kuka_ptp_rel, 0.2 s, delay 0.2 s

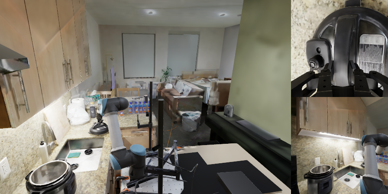R joints -253 -54 79 -133 -83 73, 384 -691 267, 20 -26 -95, -54 77 -33, 25. Camera 91 998 1042, -14 -95 -28, -99 15 0

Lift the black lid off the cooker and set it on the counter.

PTP_REL {A1 -0.04, A2 0.01, A3 -0.06, A4 0.08, A5 0.01, A6 -0.07}
GRIP(0.4)
